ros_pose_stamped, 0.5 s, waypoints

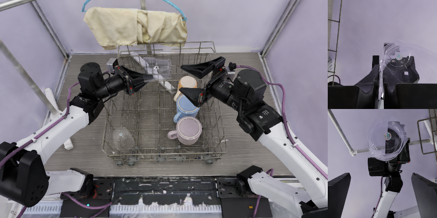R 273 -69 371, 70 70 -13, -18 0 -98, 87. L 327 53 314, 55 -83 -10, 21 2 98, 6. Camera -111 -6 856, 50 1 -87, -1 -100 -1
right_pose: {position: {x: 0.2729, y: -0.0694, z: 0.3709}, orientation: {x: -0.673, y: 0.331, z: -0.211, w: 0.626}}
right_gripper: {position: 0.0874}
left_pose: {position: {x: 0.3272, y: 0.0531, z: 0.3141}, orientation: {x: 0.687, y: 0.281, z: 0.132, w: 0.656}}
left_gripper: {position: 0.0061}

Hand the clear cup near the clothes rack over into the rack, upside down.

right_pose: {position: {x: 0.2730, y: -0.0696, z: 0.3710}, orientation: {x: -0.673, y: 0.331, z: -0.211, w: 0.626}}
right_gripper: {position: 0.0884}
left_pose: {position: {x: 0.3244, y: 0.0500, z: 0.3214}, orientation: {x: 0.682, y: 0.271, z: 0.130, w: 0.666}}
left_gripper: {position: 0.0000}
